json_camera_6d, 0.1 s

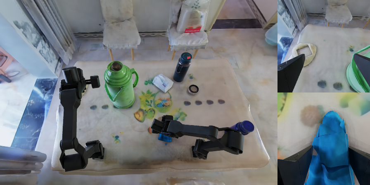R 174 234 960, 4 15 99, 99 10 -6, 55. L -306 -69 825, -13 -35 93, 99 -13 9, 86. Camera 976, -1 -47 -88
{"right": {"position": [0.174, 0.234, 0.960], "rotation": [0.109, -0.983, 0.147, 0.993, 0.102, -0.060], "gripper": 0.055}, "left": {"position": [-0.306, -0.069, 0.825], "rotation": [-0.090, -0.928, -0.362, 0.987, -0.131, 0.090], "gripper": 0.086}}

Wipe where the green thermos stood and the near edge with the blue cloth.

{"right": {"position": [0.182, 0.230, 0.962], "rotation": [0.110, -0.984, 0.142, 0.993, 0.102, -0.062], "gripper": 0.054}, "left": {"position": [-0.306, -0.069, 0.825], "rotation": [-0.091, -0.928, -0.362, 0.987, -0.132, 0.091], "gripper": 0.086}}
